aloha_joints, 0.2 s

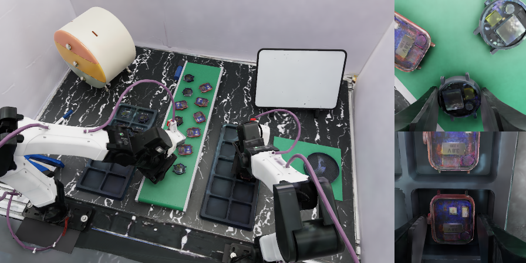R joints 23 81 37 -21 10 21, 263 -217 21, 48 0 -88, 0 -100 0, 46. L joints -58 86 50 -28 -11 -22, 182 50 47, 41 -27 -87, -54 -84 1, 36. Camera -192 -159 888, 54 13 -83, 23 -97 0
[-1.005, 1.504, 0.873, -0.483, -0.195, -0.389, 0.40, 0.397, 1.407, 0.648, -0.359, 0.179, 0.361, 0.51]

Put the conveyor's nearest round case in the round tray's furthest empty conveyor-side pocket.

[-1.006, 1.499, 0.866, -0.484, -0.206, -0.384, 0.26, 0.397, 1.393, 0.658, -0.377, 0.180, 0.361, 0.57]
